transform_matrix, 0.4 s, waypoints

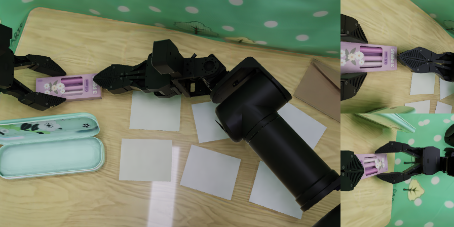R 432 188 35, -4 93 -37, 100 5 1, 0. L 410 281 20, 13 -62 -77, -98 -21 0, 56. Camera 150 3 766, 29 4 -96, 12 -99 0
right matrix: -0.028 0.999 -0.037 0.432 0.373 0.045 0.927 0.188 0.927 0.012 -0.374 0.035; gripper: 0.000
left matrix: 0.164 -0.978 0.131 0.410 -0.753 -0.209 -0.624 0.281 0.637 0.004 -0.771 0.020; gripper: 0.056

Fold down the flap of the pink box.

right matrix: -0.012 0.999 -0.048 0.431 0.379 0.049 0.924 0.179 0.925 -0.007 -0.380 0.037
left matrix: 0.162 -0.977 0.138 0.410 -0.749 -0.213 -0.628 0.281 0.643 -0.001 -0.766 0.020; gripper: 0.015
